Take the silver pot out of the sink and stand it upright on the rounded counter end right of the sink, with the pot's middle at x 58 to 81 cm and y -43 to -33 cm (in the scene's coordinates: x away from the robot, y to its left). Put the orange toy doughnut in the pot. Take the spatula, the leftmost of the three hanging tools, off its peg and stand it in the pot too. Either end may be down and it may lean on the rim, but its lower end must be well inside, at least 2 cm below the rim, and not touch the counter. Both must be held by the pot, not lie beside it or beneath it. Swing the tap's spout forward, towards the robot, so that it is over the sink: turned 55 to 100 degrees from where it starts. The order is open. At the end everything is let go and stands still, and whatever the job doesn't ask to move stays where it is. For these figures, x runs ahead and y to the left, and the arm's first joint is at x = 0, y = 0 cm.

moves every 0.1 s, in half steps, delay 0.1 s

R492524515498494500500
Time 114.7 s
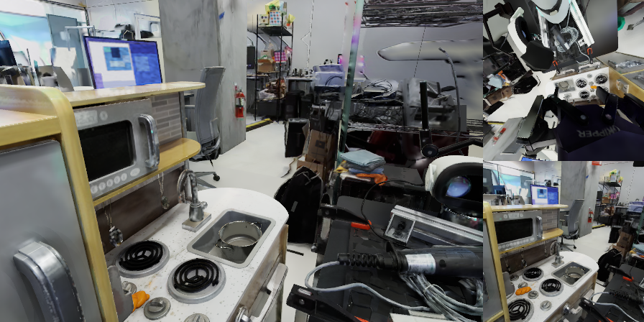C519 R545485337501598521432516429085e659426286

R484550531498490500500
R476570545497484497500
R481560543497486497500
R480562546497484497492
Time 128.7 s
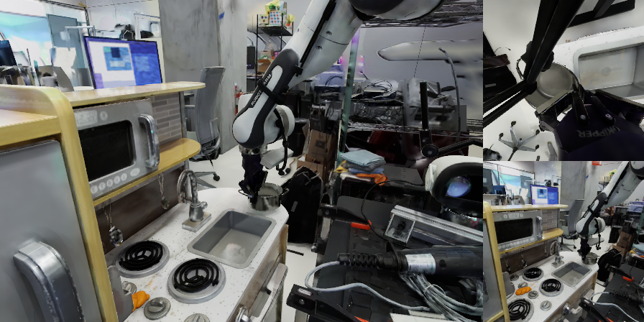C519 R512608449506600501442504419007e565468377

R471494534507502504494
R474500528507502504494
R475506525505502503494
R476506523505502503494
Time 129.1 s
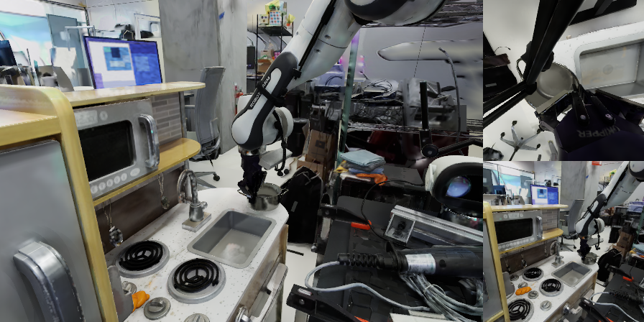C519 R511608451505600501441504419007e565470377

R476506521505500503494
R479504519505500503494
R479504519505500503494
R479504517505500503494
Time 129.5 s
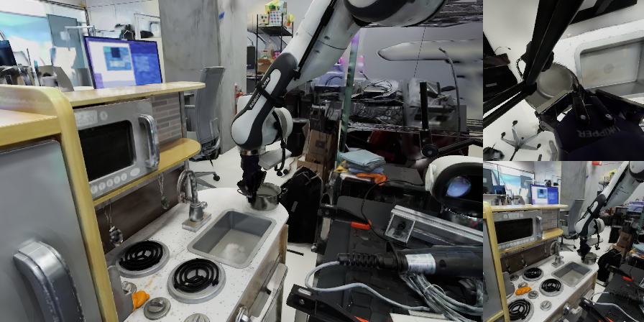C519 R511609451505600502441504420007e565470377

R479504517505500503494
R479504517505500503494
R479504517505500503494
R479504517505500503494
R479504517505500503494
R479504517505500503494
R479504517505500503494
R479504517505500503494
R479504517505500503494
R479504517505500503528
R479504517505500503528
R479504519505500503526
R478494521507500504517
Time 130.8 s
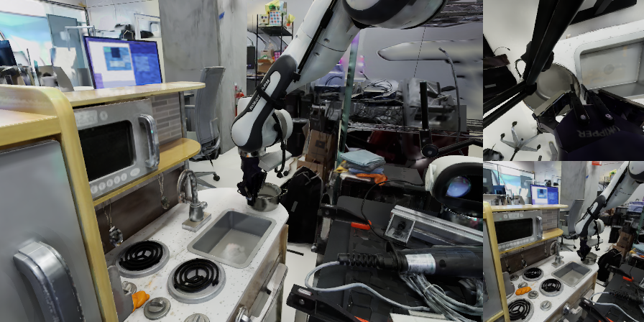C519 R511611451505600501440504420026e565472377

R478484521507498504508
R483480516505498503500
R492486508
R500492502
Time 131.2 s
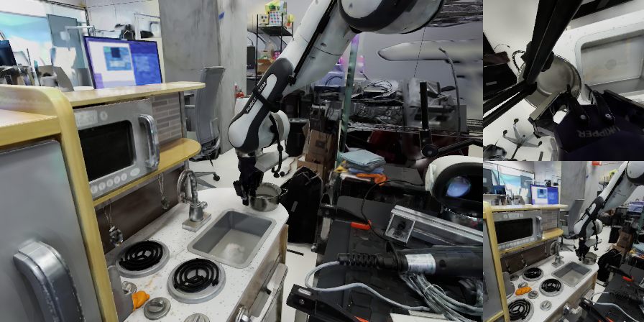C519 R508610454504600504440505420034e564473377

R506496500
R507498498
R505498495
R504498493
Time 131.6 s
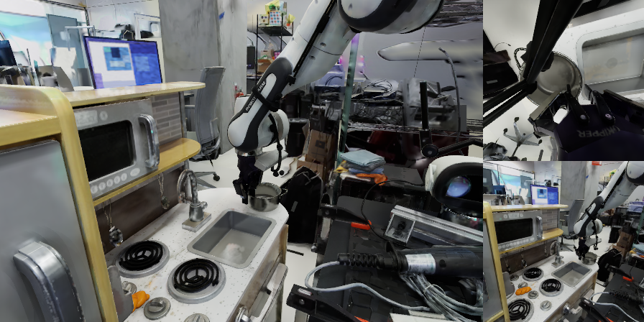C519 R508609454503600504440506420034e564473377

R499452487
R497406481496504499500
R486404451489514501500
R479418420482524499500
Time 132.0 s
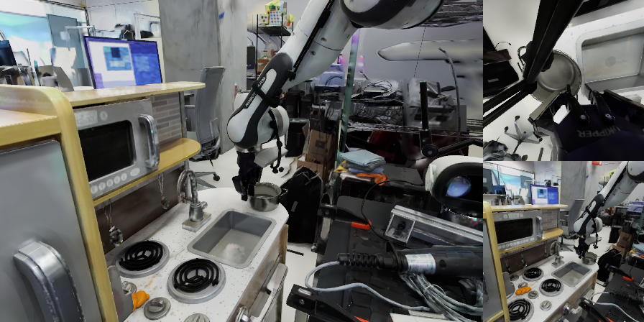C519 R506603455502600505440505420034e564469376

R481446406478528498500
R477474395476534498506
R476492393473538499506
R481498406478534498500
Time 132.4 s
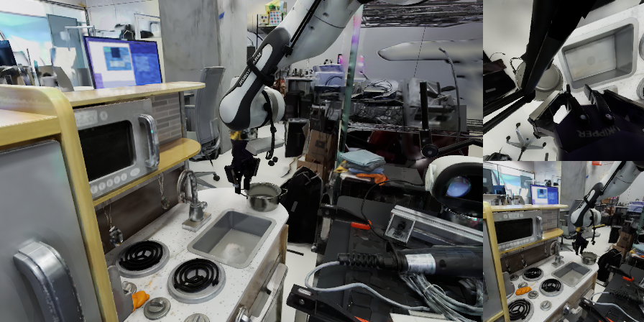C519 R501597445501600496431498428038e563462373

R479498406476536498500
R475494403474538497500
R479490414478534498500
R475488411476536498505
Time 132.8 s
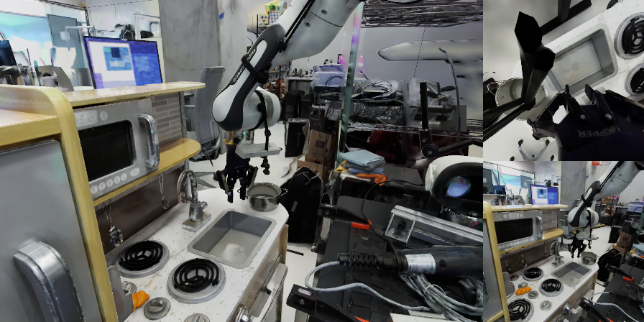C519 R497599432498599486420490441040e562461372

R474488407473538499505
R480488418478534498500
R477488414476536498500
R474488407474538497500
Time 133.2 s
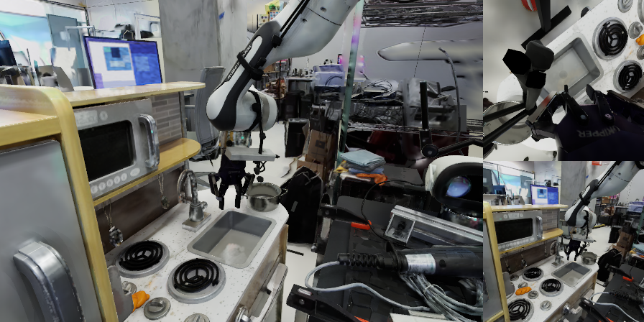C519 R491599420492597476411482458045e562461371

R480486418476532498500
R477486414476534498505
R476486409474538497505
R479486420478534498500
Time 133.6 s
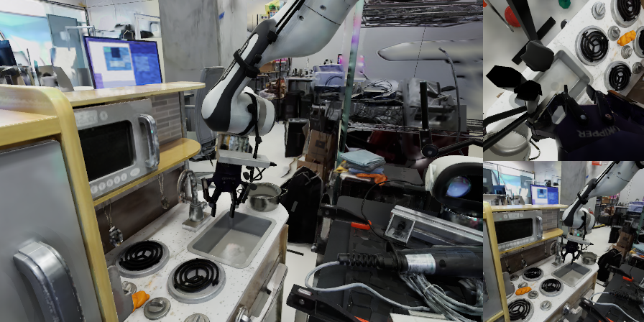C519 R487600411487594468406478473048e561460370

R476486415476534498500
R473486413475538500500
R476486426479534501500
R475488421479536501505
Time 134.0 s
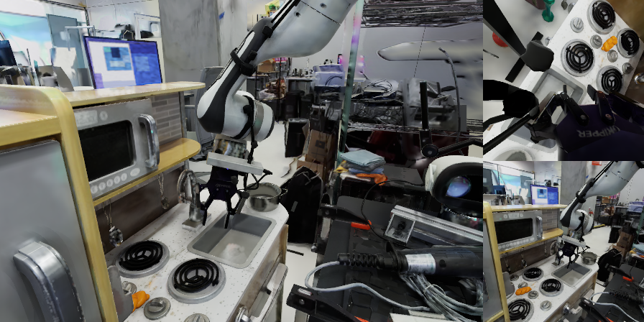C519 R483600399481590460404475491050e561459369

R472486416477538500505
R476486426480534499500
R473486421478534498500
R469486418475536500500
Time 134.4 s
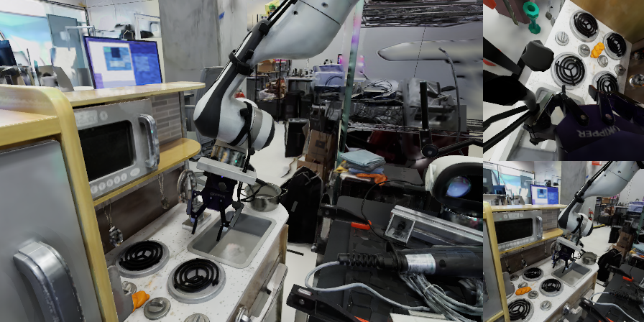C519 R477601387472585455404474511056e561459369

R472484425477534500500
R468488422477536500500
R465490419477538500500
R467492426480534499500
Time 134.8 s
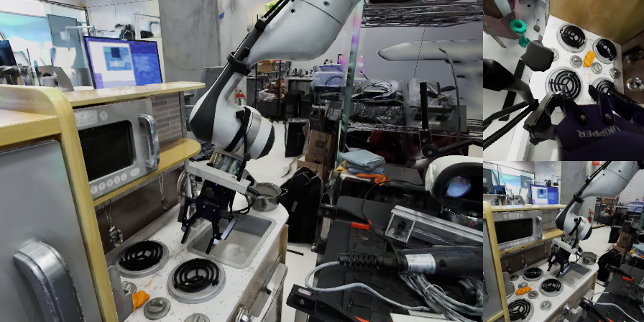C519 R473601377464580452407474527056e561459369

R462496422478534498504
R454498420475536500500
R456498431477534500500
R449502431475536502500
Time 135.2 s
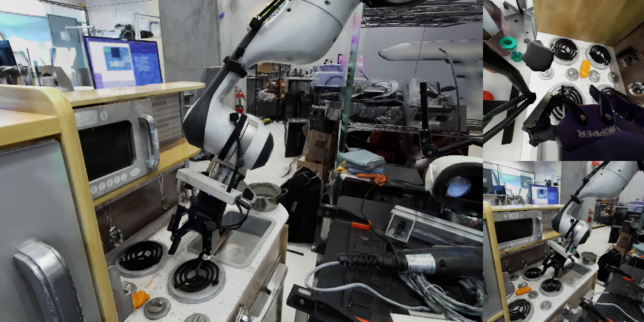C519 R467601364455575452414478545060e560460369

R444504430473538501500
R447504439475534502500
R441514458479528503500
R434522477483524504500
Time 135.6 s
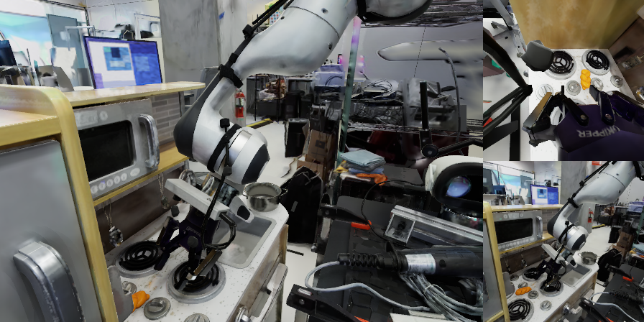C519 R462603355448571452421483559060e560464370

R428524492486520505500
R430522499488518505500
R434518508491514504500
R439514511493510502500
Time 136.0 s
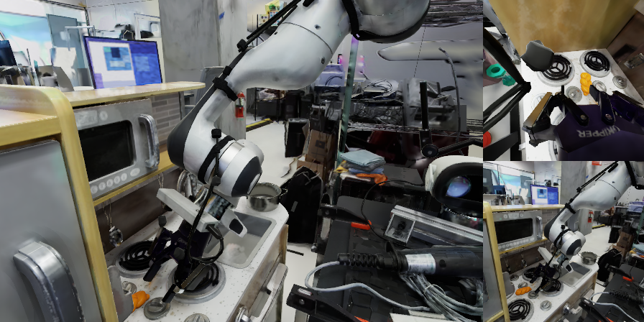C519 R457606353444568452425485565060e558470371

R443508514494508500500
R448506511494506500500
R454506511496504501500
R459506508
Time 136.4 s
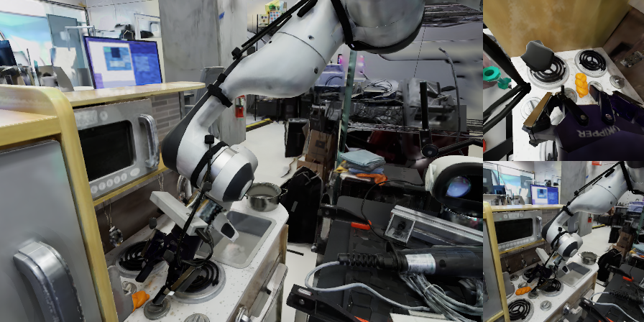C519 R452608354442567453428484567060e556474370

R463506509
R465506510494502499500
R469504507494500499500
R473502501494500499500
